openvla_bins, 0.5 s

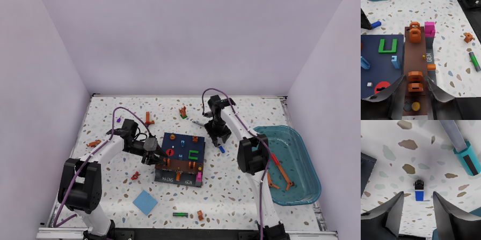R 193 110 1093, -1 57 82, 90 -36 26, 44. L -66 162 924, 95 28 13, -16 81 -57, 29. Camera 996, -1 -56 -83

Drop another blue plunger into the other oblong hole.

128 131 133 128 128 128 132 128 128 128 128 128 128 88
